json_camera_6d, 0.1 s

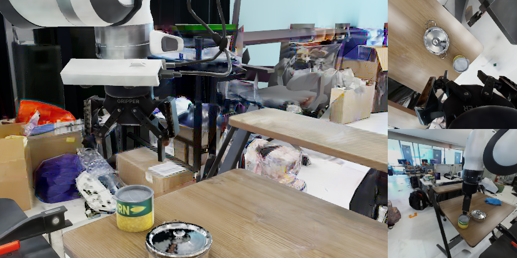R -99 50 696, 3 95 30, -98 -3 18, 84. Camera 378, 0 -95 -30
{"arm": {"position": [-0.099, 0.050, 0.696], "rotation": [-0.177, 0.304, -0.936, -0.984, -0.030, 0.176], "gripper": 0.084}}

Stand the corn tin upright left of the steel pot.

{"arm": {"position": [-0.105, 0.054, 0.690], "rotation": [-0.195, 0.291, -0.937, -0.981, -0.060, 0.185], "gripper": 0.084}}
